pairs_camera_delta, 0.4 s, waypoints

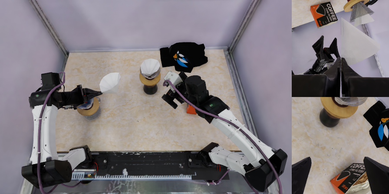R 131 -31 836, -50 -35 79, 60 -80 2, 91. L -209 -14 783, 67 -8 74, -26 -96 13, 0. Camera 955, -4 -49 -87

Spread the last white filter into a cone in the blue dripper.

R: position x=-1 y=-2 z=-2 rotation rx=+0.4 ry=-0.6 rz=+0.1 grip=+1 | L: position x=-59 y=+17 z=-1 rotation rx=+0.4 ry=-7.6 rz=-12.3
